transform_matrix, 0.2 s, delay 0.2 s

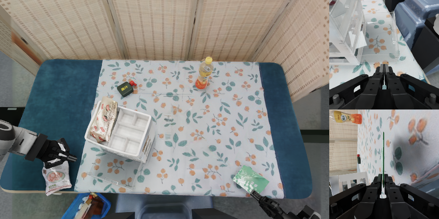R 158 -383 69, 72 57 -41, -33 -24 -91, 5. L 332 355 117, -24 -66 -71, -94 35 0, 2. Camera 203 -28 869, 40 -1 -92, -5 -100 -1
right matrix: 0.614 -0.330 0.717 0.158 -0.789 -0.240 0.565 -0.383 -0.015 -0.913 -0.408 0.069; gripper: 0.005
left matrix: -0.249 -0.937 -0.243 0.332 -0.666 0.348 -0.659 0.355 0.703 -0.002 -0.711 0.117; gripper: 0.002

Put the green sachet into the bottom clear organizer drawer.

right matrix: 0.634 -0.362 0.684 0.159 -0.772 -0.250 0.584 -0.375 -0.040 -0.898 -0.438 0.075; gripper: 0.000
left matrix: -0.249 -0.937 -0.243 0.332 -0.666 0.348 -0.659 0.355 0.703 -0.002 -0.711 0.116; gripper: 0.000
